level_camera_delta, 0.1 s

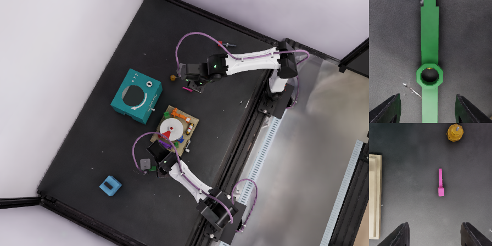R 42 1215 448, -31 94 14, 37 -1 93, 38. L -95 1311 100, -26 97 -2, -9 0 100, 42. Camera 1369, 0 98 22, 100 0 0

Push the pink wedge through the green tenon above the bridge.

R511538511496498491501 L501500500500500500501
